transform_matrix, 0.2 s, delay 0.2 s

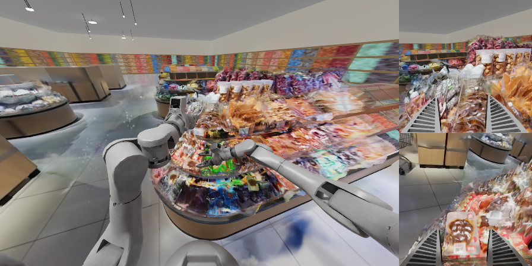R 583 23 986, 27 79 -55, 96 -18 22, 79. L 590 56 1337, 97 -23 -10, -23 -97 0, 78. Base. Camera 53 25 1551, 84 -1 -55, -1 -100 1
right matrix: -0.074 0.959 0.273 0.583 0.591 -0.178 0.787 0.023 0.803 0.220 -0.554 0.986; gripper: 0.079
left matrix: 0.101 -0.227 0.969 0.590 -0.020 -0.974 -0.226 0.056 0.995 0.004 -0.103 1.337; gripper: 0.078
base: 0.000 0.000 0.000

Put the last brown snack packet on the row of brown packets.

right matrix: -0.078 0.960 0.268 0.582 0.594 -0.172 0.786 0.025 0.801 0.220 -0.557 0.983; gripper: 0.080
left matrix: 0.101 -0.226 0.969 0.591 -0.020 -0.974 -0.225 0.056 0.995 0.003 -0.103 1.337; gripper: 0.080
